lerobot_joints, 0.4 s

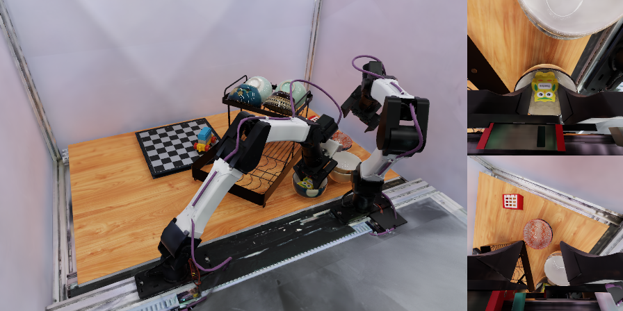R joints -31 59 51 -40 8 37, 238 -450 171, 49 -45 -74, -86 -40 -33, 86. L joints -75 136 116 -45 -1 0, 141 -206 39, 11 -39 -91, -96 -27 0, 55. Camera -548 381 775, 74 -33 -58, -40 -92 0
{"right_j1.pos": -31.4, "right_j2.pos": 58.6, "right_j3.pos": 50.7, "right_j4.pos": -40.2, "right_j5.pos": 7.5, "right_j6.pos": 37.3, "right_grip.pos": 100, "left_j1.pos": -74.6, "left_j2.pos": 136.5, "left_j3.pos": 116.4, "left_j4.pos": -45.4, "left_j5.pos": -0.8, "left_j6.pos": 0.3, "left_grip.pos": 64}

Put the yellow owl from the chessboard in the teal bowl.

{"right_j1.pos": -31.4, "right_j2.pos": 58.6, "right_j3.pos": 50.7, "right_j4.pos": -40.2, "right_j5.pos": 7.5, "right_j6.pos": 37.3, "right_grip.pos": 100, "left_j1.pos": -74.7, "left_j2.pos": 136.5, "left_j3.pos": 116.4, "left_j4.pos": -45.3, "left_j5.pos": -1.0, "left_j6.pos": 0.3, "left_grip.pos": 81}
